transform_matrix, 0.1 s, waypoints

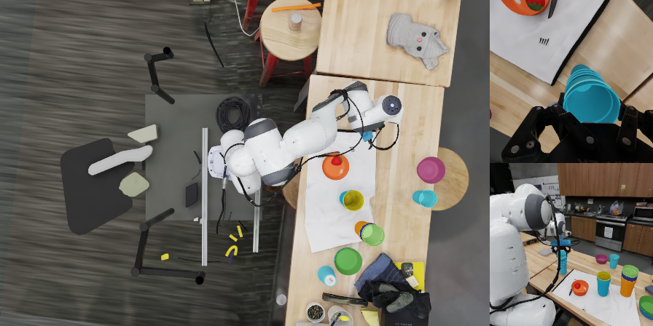R 514 195 169, 0 1 -100, -50 86 1, 75. Camera 54 -4 2015, -2 0 -100, 100 0 -2
matrix: -0.865 -0.502 -0.004 0.514 -0.502 0.865 0.011 0.195 -0.002 0.012 -1.000 0.169; gripper: 0.075

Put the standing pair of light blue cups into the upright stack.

matrix: -0.866 -0.501 0.000 0.513 -0.501 0.866 0.007 0.196 -0.003 0.006 -1.000 0.170; gripper: 0.088
